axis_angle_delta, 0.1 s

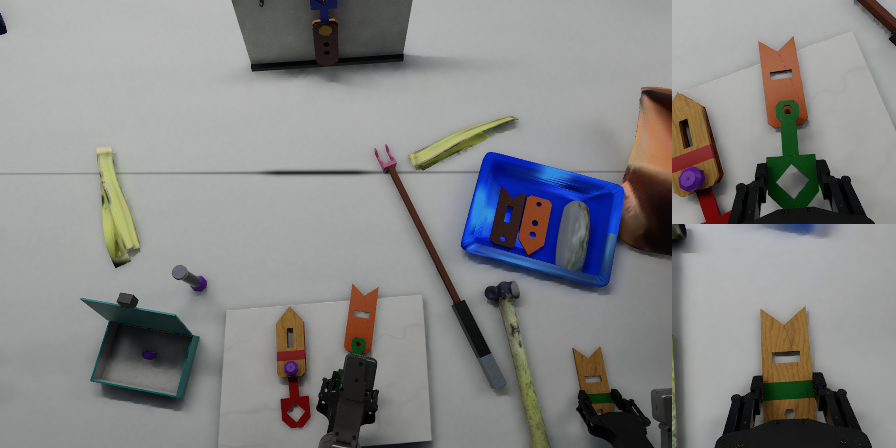R 418 -419 16, 67 3 -74, 4 -100 0, 47. L 435 1 69, 57 -11 -81, -20 -98 -1, 47. Camera 451 8 864, 30 3 -95, 2 -100 -2

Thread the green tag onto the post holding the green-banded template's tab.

right rotation: 0.08 0.95 0.31 0.1; gripper: 0.3
left position: 0.0 0.0 -0.3; rotation: 0.29 0.86 0.42 0.1; gripper: 0.1
